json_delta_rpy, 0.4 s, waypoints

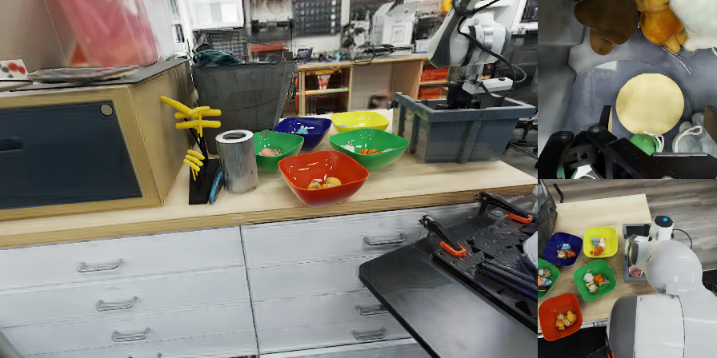R 460 -329 51, -7 2 -100, 22 98 0, 84. Camera -98 578 398, 82 -33 -47, -41 -91 -7

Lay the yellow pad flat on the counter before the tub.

{"arm": {"position": {"x": -1.9, "y": -1.4, "z": -33.9}, "rotation": {"roll": -0.2, "pitch": -0.2, "yaw": 0.2}, "grip": 0.96}}
